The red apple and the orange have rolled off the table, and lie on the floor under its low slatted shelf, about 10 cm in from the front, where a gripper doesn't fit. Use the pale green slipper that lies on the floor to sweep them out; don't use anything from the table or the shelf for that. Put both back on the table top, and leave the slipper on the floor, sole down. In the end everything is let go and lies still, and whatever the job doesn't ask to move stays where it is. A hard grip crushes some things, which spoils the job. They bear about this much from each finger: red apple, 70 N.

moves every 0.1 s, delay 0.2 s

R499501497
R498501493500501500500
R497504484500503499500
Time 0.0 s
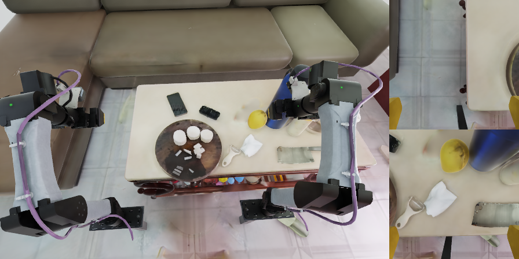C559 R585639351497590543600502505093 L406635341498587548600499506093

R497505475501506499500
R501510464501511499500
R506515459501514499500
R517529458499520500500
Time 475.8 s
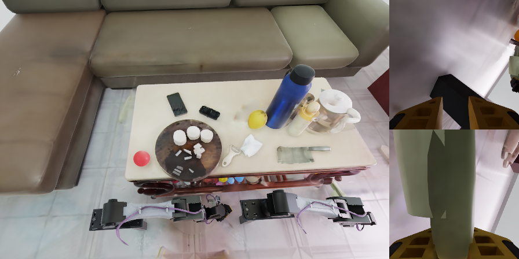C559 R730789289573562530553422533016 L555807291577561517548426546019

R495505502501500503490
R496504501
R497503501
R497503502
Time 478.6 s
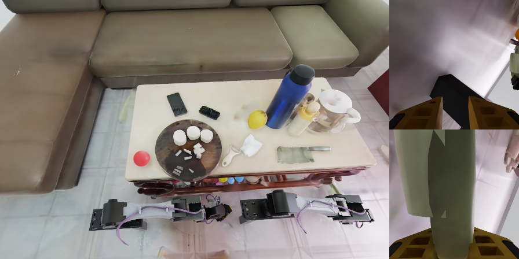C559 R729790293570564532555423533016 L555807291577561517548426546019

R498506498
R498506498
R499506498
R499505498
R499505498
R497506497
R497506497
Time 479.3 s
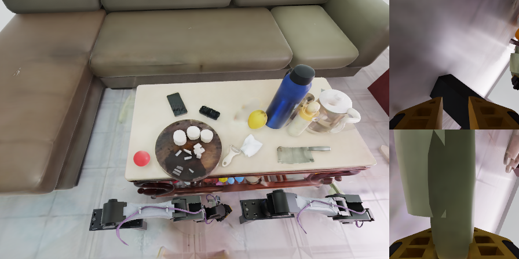C559 R729790293570564531555423534016 L555807291577561517548426546019

R497506498
R496506498
R496506498
R496505498
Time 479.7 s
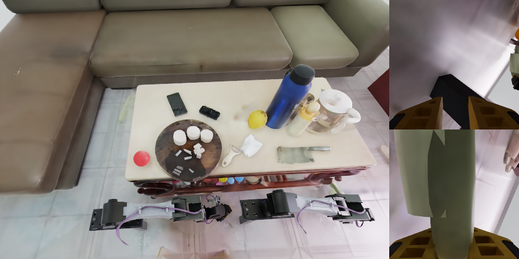C559 R730790293571564530555424534016 L555807291577561517548426546019

R496505498
R497504499
R497504499
R499503496
R500502493
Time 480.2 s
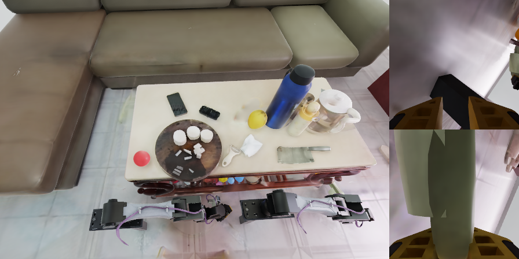C559 R729791293570564530555424534016 L555807291577561517548426546019

R501501484501501502490
R501500475502502503490
R498499460504506505490
R494497451506508505490
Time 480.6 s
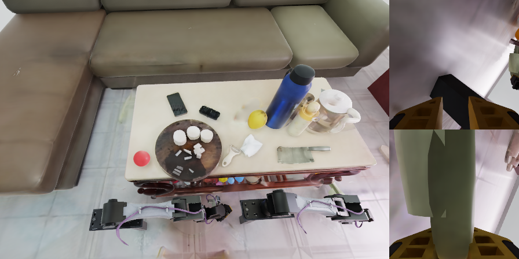C559 R730791293571564530555424533016 L555807291577561517548426546019

R488493448509512507490
R481491449511515510490
R479486457513518513490
R487474460511519512490
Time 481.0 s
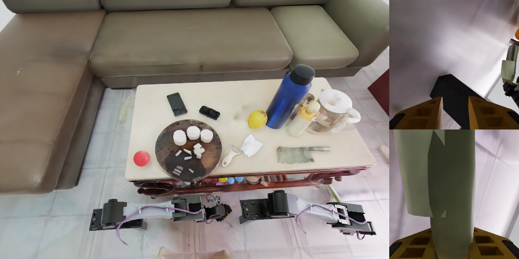C559 R724797276567570524566429524016 L555807291577561517548426546019

R488472466510520513490
R486473471511522514490
R480475478512522514490
R473476483513522515490
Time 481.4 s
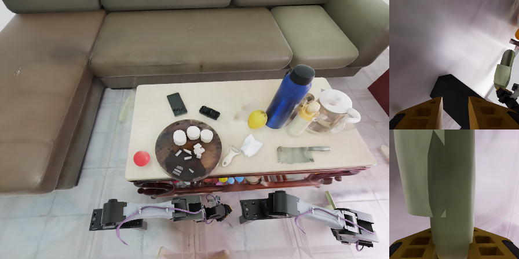C559 R713800266559578521579439507016 L555807291577561517548426546019

R466478487513522516490
R463480488514522516490
R463481491515521516490
R463483494515520516490
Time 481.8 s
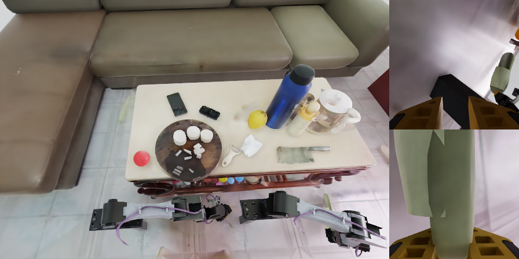C559 R697801261544588518590459483016 L555807291577561517548426546019

R465484498517519516490
R466485502519518517490
R466486506521517517490
R464488509523515518490
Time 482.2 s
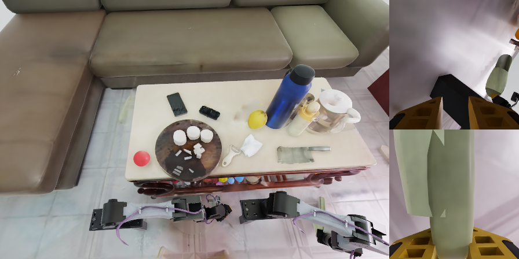C559 R682803259532593520591477465016 L555807291577561517548426546019

R460491513524514519490
R455494516526514520490
R453498520527514521490
R449503524528514522490
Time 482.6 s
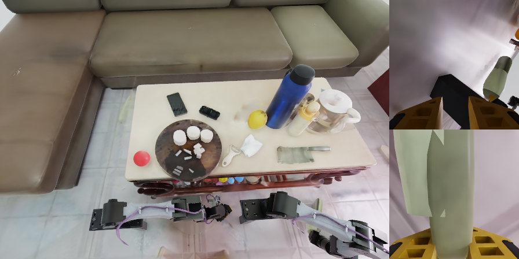C559 R670804259518593532586501449016 L555807291577561517548426546019

R444504531529513523490
R441502538531513524490
R445499544531513524490
R449497548531514523490
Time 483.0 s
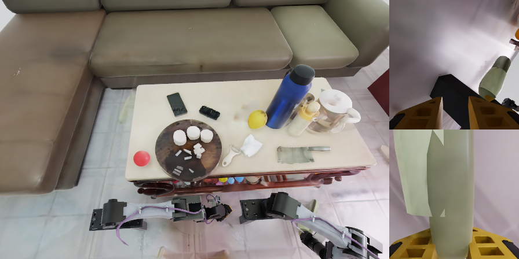C559 R657809261507588546577524441016 L555807291577561517548426546019

R453496551529513523490
R453496555528513524490
R455496553525511524490
R459495550522510523490
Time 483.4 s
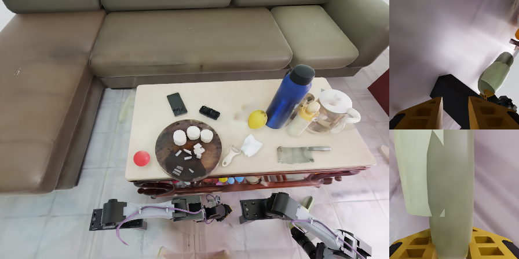C559 R648812270504577564566546441016 L555807291577561517548426546019

R466494541516506520490
R472492534512504518490
R478491524508502515490
R481491517507502513490
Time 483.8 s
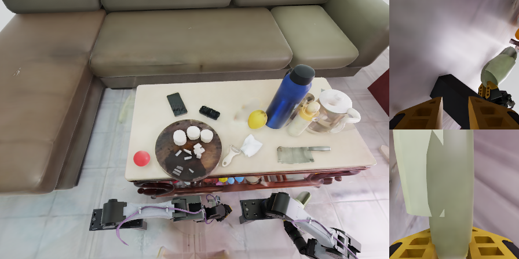C559 R641814280502565576555563444016 L555807291577561517548426546019

R481491514506501511490
R481491514506501511490
R482491513506500511490
R482491513506500510490
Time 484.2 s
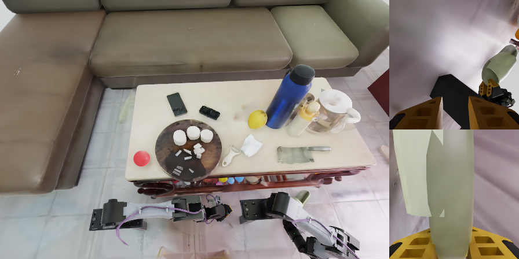C559 R640814282501565576552565444016 L555807291577561517548426546019

R482491512506500510490
R485492510505500508490
R492493506503500506490
R496494503502500503490
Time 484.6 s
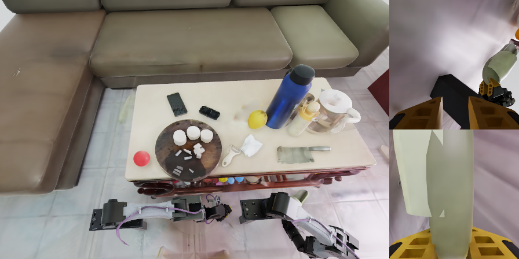C559 R638813283499563577549568445016 L555807291577561517548426546019

R500495501
R503496499
R505497498
R506497497
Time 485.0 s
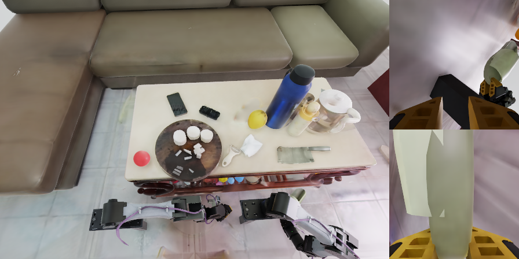C559 R635812285494561579545572447016 L555807291577561517548426546019

R506498497
R506498497
R506498497
R506498497
R506498497
R506498497
R505499500501501499490
R504500503502501501490
R500502512505503503490
R497504520507504506490
R493507528507506507490
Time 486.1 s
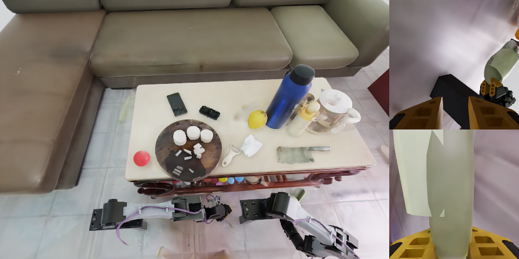C559 R634812286494561579544573448016 L555807291577561517548426546019

R485509534508506508490
R482510534507507508490
R486511530505507505490
R490511526504507503490
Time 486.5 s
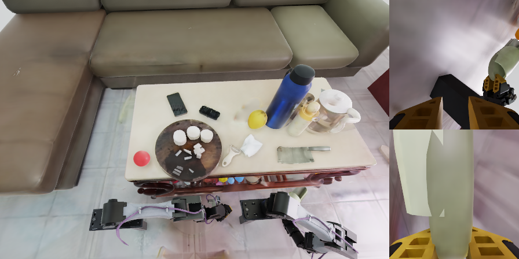C559 R636811291494556582540577450016 L555807291577561517548426546019

R495512523503507500490
R497512521502507499490
R497512520502506499490
R498511519501506499490
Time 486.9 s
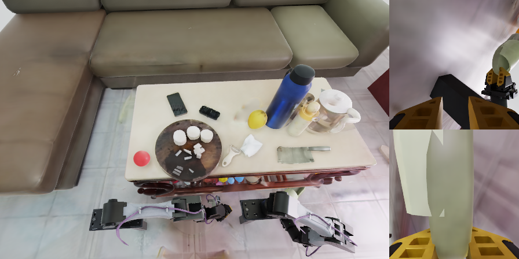C559 R634812297495553584534581451016 L555807291577561517548426546019

R500511517501506498490
R500510516501506497490
R503509515501505497490
R505508515501505496490
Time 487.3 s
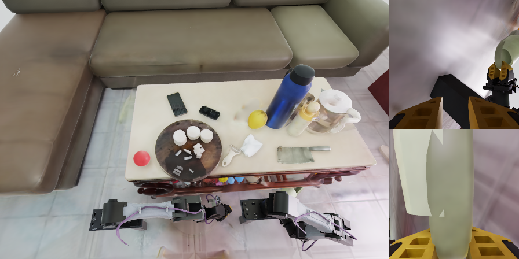C559 R633813303497552585529582451016 L555807291577561517548426546019

R506508514501505496490
R506507514501505496490
R508507513501504496490
R509507513501504495490
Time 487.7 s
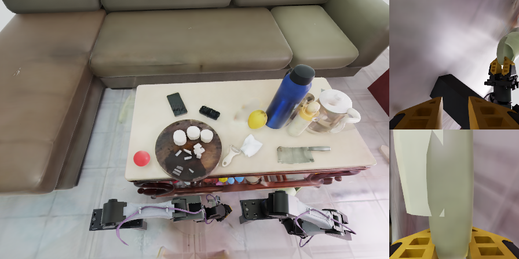C559 R633813307499552586527582450016 L555807291577561517548426546019

R510507512500504495490
R509506512500504496490
R510506512500504496490
R512506513500504496490
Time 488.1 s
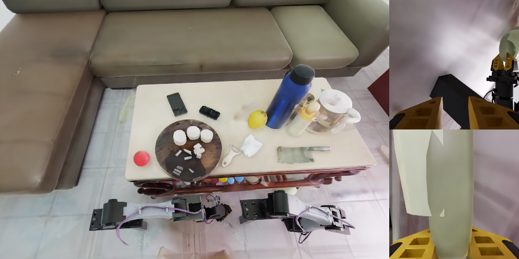C559 R635813310501551586526583450016 L555807291577561517548426546019

R514506512500504495490
R514506512500504495490
R514506512500504495490
R515506512499504495490
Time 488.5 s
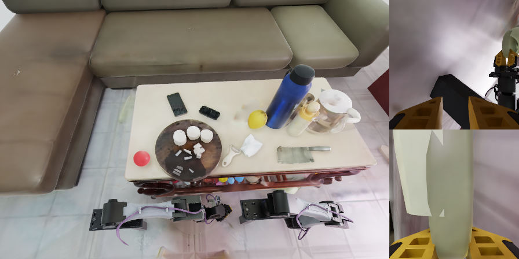C559 R637813314503551586524583450016 L555807291577561517548426546019

R516506513499504495490
R517506513499504495490
R520506513499504495490
R522507514499504495490
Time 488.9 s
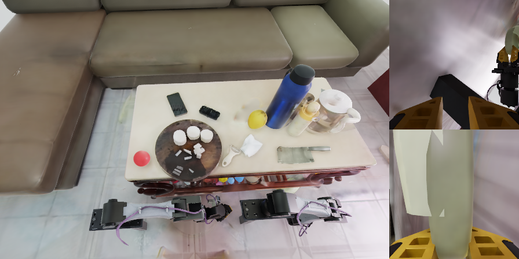C559 R640813318504551586523583450016 L555807291577561517548426546019

R526508514499504495490
R525508512498504494490
R519509508498504495490
R511509503498504495490
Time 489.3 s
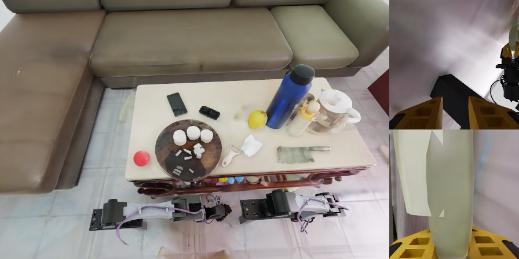C559 R644813323504550587522584450016 L555807291577561517548426546019

R508510501498504494490
R506510499497503494490
R505510499497502493490
R505509499497502493490
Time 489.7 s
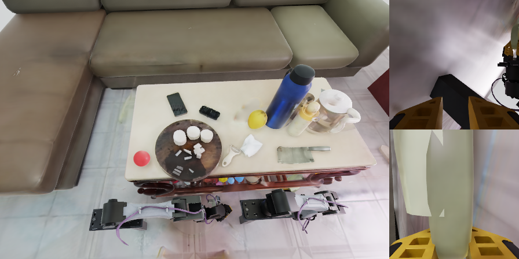C559 R648813325505550587519585451016 L555807291577561517548426546019

R505510499497502493490
R505508499497502493490
R505506499497502494490
R506504499497502496490
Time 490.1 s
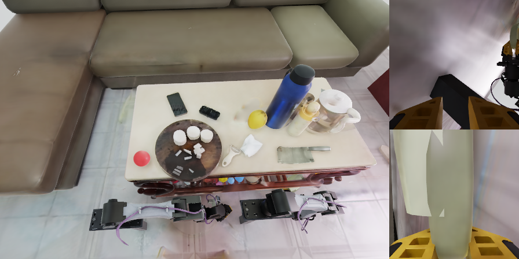C559 R648814325506549587520585451016 L555807291577561517548426546019

R506503498498501497490
R505502497498501498490
R504502497
R503502498
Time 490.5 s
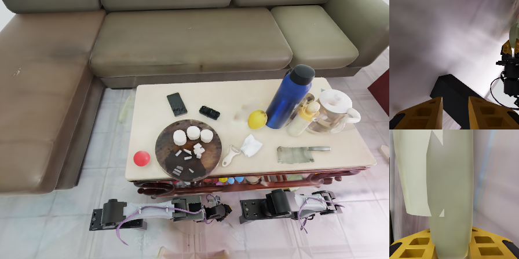C559 R648815325508550587523584450016 L555807291577561517548426546019

R502502498
R502501498
R502501498
R502501499
hold
R503501501
R505501502
R510502504499501500490
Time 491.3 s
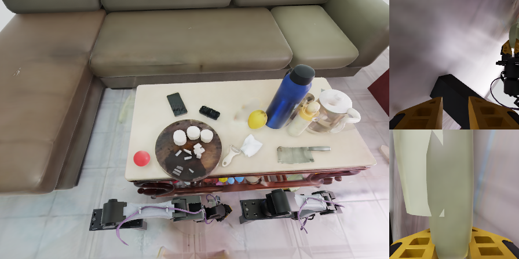C559 R649815325509550586523583450016 L555807291577561517548426546019

R513502507499502500490
R515502509
R516502509498503501490
R518503509498503501490
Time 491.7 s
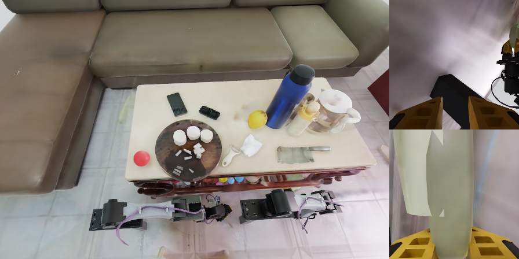C559 R652815327510549586524583450016 L555807291577561517548426546019

R518503509498504501490
R515503506498503501490
R511503504498503501490
R506504501498503502490
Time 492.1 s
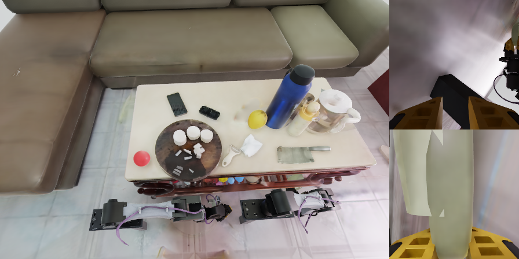C559 R657815330511549586524583450016 L555807291577561517548426546019

R504504500498503502490
R502504499498502502490
R501504498498502501490
R500504498498502501490
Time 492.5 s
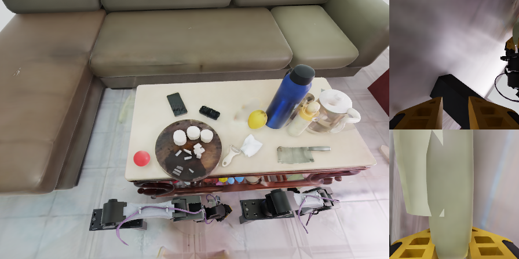C559 R659815331512549586524583449016 L555807291577561517548426546019

R500504498498502501490
R500504498498502501490
R500504498
R500504498
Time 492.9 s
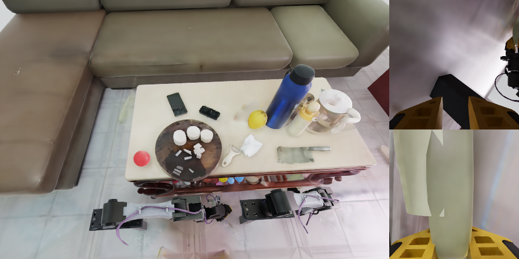C559 R659815331512549586523583449016 L555807291577561517548426546019

R499504498
R499504498
R499504498
R498504498
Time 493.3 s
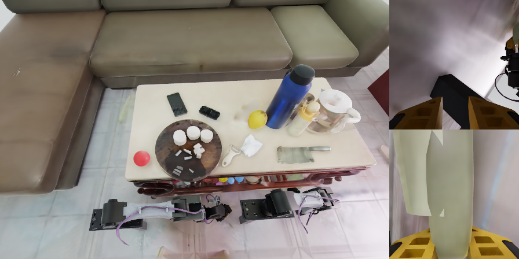C559 R659815331512550586523583449016 L555807291577561517548426546019

R494503496
R490503494498500501490
R479502489499498501490
R469501484499497501490
R459500478500496502490
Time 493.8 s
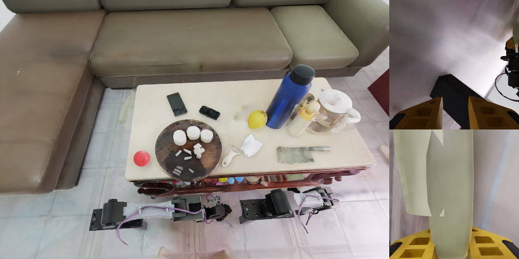C559 R660815332513550586523583449016 L555807291577561517548426546019

R452499473501496504490
R450499471501496507490
R449498471502495507490
R453497472502495509490
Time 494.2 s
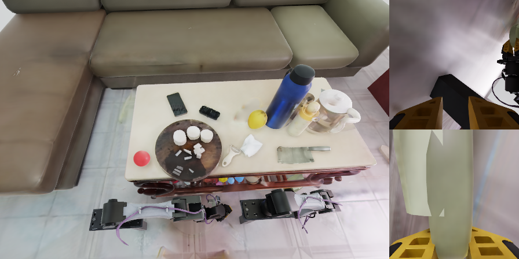C559 R654815327514550585530580448016 L555807291577561517548426546019

R456497474502495510490
R459496475501496511490
R461495475501496512490
R464494475500496512490
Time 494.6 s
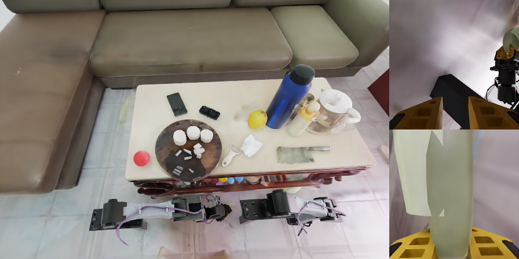C559 R644816318512549586536579450016 L555807291577561517548426546019

R467494475500496511490
R472494474499495511490
R475493474498493510490
R479492473497491507490
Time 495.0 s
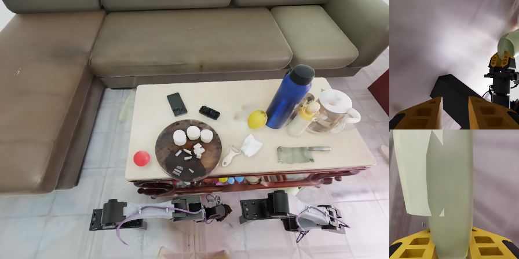C559 R637816310509549587534581451016 L555807291577561517548426546019

R480492472496489505490
R484491466495488504490
R489490461494486503490
R497487450491483499490
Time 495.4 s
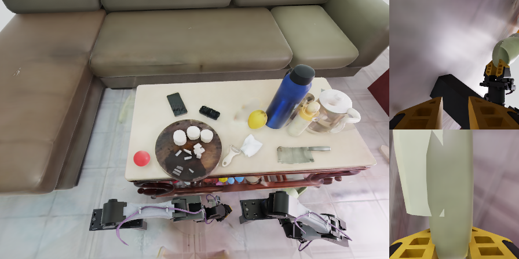C559 R635815301505550586533581451016 L555807291577561517548426546019

R504484442489481496490
R513480435483480491490
R523475429478479486490
R540471432473479480490
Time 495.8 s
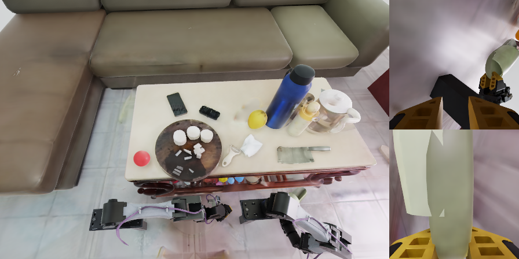C559 R635814290498555584538578450016 L555807291577561517548426546019

R553468438472481476490
R563468453472483473490
R569468465474485471490
R574468476476485470490
